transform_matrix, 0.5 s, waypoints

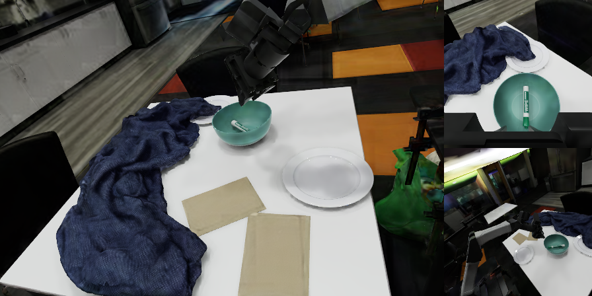R 594 -55 148, 62 -48 -62, -66 -75 -7, 34. Camera 434 538 470, 33 -74 -59, -94 -24 -22
matrix: 0.432 -0.658 0.617 0.594 -0.451 -0.750 -0.484 -0.055 0.781 -0.069 -0.621 0.148; gripper: 0.034

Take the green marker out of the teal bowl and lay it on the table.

matrix: 0.478 -0.676 0.561 0.584 -0.455 -0.737 -0.500 -0.060 0.751 -0.016 -0.660 0.120
